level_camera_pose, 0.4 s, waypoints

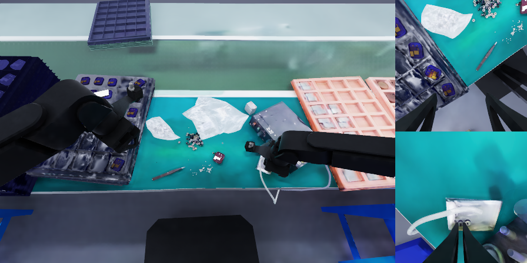R 250 582 197, 2 100 0, 40 -1 92, 5. L -183 401 215, 10 98 14, 79 0 -61, 63. Base. Camera 603, 0 87 50, 100 -1 0
R563646299502600500540499592005 L454600304510598514579500439063 B500500500

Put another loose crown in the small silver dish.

R562646299502600500539499592018
